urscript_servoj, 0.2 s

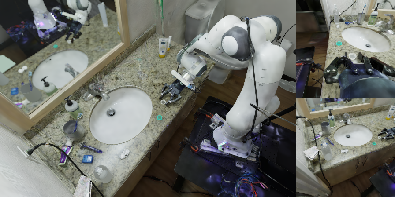R joints -29 19 -2 -144 72 111 17, 418 -4 17, 31 85 -42, 94 -34 -1, 51. Camera 209 555 974, 27 -46 -85, -87 -50 0
servoj([-0.5066, 0.3337, -0.0267, -2.5089, 1.2641, 1.9367, 0.2958])
rq_move(107)

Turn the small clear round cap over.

rq_move(222)
